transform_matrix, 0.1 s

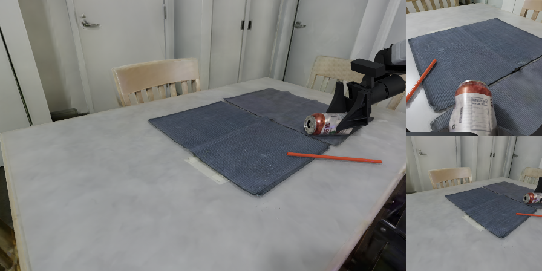R 415 -191 37, 49 77 -41, 84 -54 0, 62. Camera 198 513 310, 66 -59 -47, -65 -76 4
matrix: 0.224 0.841 0.493 0.415 0.345 -0.541 0.767 -0.191 0.912 -0.001 -0.411 0.037; gripper: 0.062

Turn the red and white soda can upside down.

matrix: 0.288 0.878 0.382 0.392 0.508 -0.478 0.716 -0.177 0.812 -0.012 -0.584 0.073; gripper: 0.057
